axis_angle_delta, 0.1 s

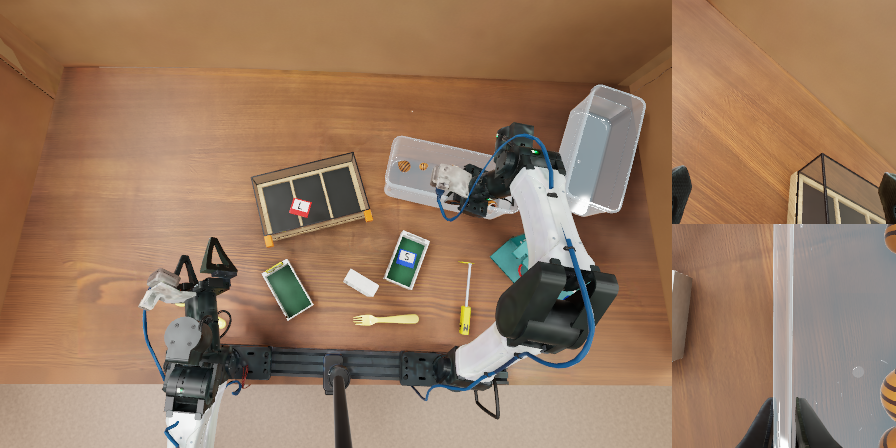R 384 -251 96, 4 33 -94, 98 -20 -3, 8. L 228 286 175, 95 25 -19, 31 -76 58, 94. Camera 156 9 862, 20 0 -98, 4 -100 0

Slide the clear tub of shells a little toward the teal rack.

right position: 0.1 -2.6 1.0; rotation: -0.12 -0.58 0.80 4.4; gripper: 0.0
left rotation: 0.14 -0.93 0.33 0.1
